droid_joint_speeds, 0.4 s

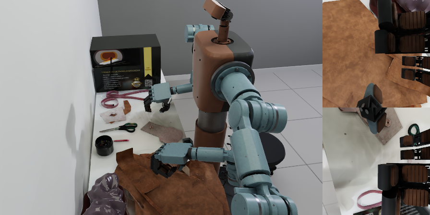R joints 92 -84 3 101 -78 -91 -119, 265 -198 104, -9 -25 -96, -91 40 -2, 48, tips -73 -71 110, -82 -129 117, -60 -143 115, -14 -81 61, 5 -92 53. L joints -101 -19 -4 140 -109 55 -91, 250 309 171, -10 19 -98, 99 -8 -11, 59, tips -74 72 109, -83 140 115, -60 153 113, -12 83 62, 8 92 53. Camera 356 1006 943, -8 -82 -56, -99 10 0

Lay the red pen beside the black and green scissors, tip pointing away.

done
